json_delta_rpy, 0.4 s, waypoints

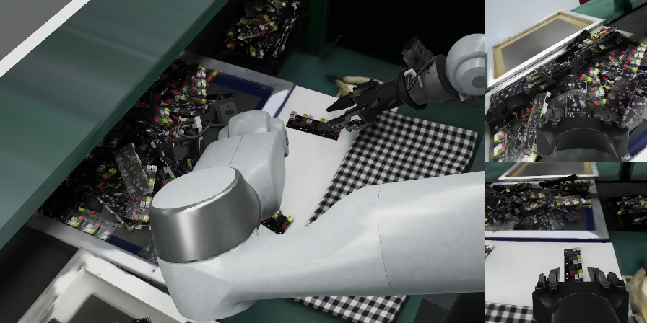R 382 -245 42, 73 11 -67, 12 -99 -2, 54. L 614 -32 47, 76 -21 -61, -45 -86 -26, 39. Camera 149 550 889, 30 -56 -77, -88 -47 0

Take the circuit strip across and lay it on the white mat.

{"right": {"position": {"x": -8.8, "y": -4.7, "z": 40.0}, "rotation": {"roll": 0.1, "pitch": -0.5, "yaw": 0.2}, "grip": 0.80}, "left": {"position": {"x": -11.2, "y": -0.2, "z": 25.0}, "rotation": {"roll": -0.7, "pitch": 0.1, "yaw": 0.2}, "grip": 0.00}}
